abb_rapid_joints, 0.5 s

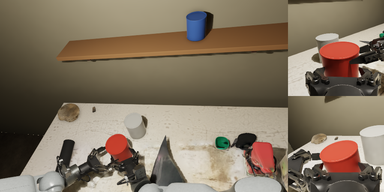R joints 3 60 -84 101 84 23 31, 500 138 95, 66 67 -33, 62 -74 -27, 89. L joints -3 -22 85 -100 -60 -23 -9, 497 183 80, 73 -59 -34, -65 -76 -7, 89. Camera 157 -210 894, 64 27 -72, 18 -96 -20
T_ROB_R: MoveAbsJ [2.9,59.6,-84.5,100.6,84.1,23.5,31.0], vmax, fine, tool0;
T_ROB_R: g_MoveTo 89.4;
T_ROB_L: MoveAbsJ [-3.4,-21.7,84.9,-99.8,-59.6,-23.0,-8.6], vmax, fine, tool0;
T_ROB_L: g_MoveTo 89.4;

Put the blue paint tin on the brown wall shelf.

T_ROB_R: MoveAbsJ [12.5,55.1,-79.6,112.2,90.4,15.7,34.2], vmax, fine, tool0;
T_ROB_L: MoveAbsJ [-13.5,-13.5,80.4,-112.3,-63.8,-10.3,-3.8], vmax, fine, tool0;
